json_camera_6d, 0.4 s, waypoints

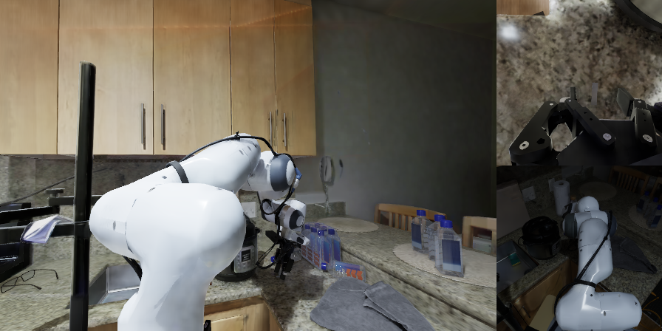R 142 501 917, -32 94 -11, -23 4 97, 61. Camera 480, -2 -100 4
{"arm": {"position": [0.142, 0.501, 0.917], "rotation": [-0.919, -0.334, -0.209, -0.234, 0.036, 0.971], "gripper": 0.061}}

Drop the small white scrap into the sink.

{"arm": {"position": [0.141, 0.500, 0.915], "rotation": [-0.919, -0.335, -0.210, -0.236, 0.041, 0.971], "gripper": 0.001}}
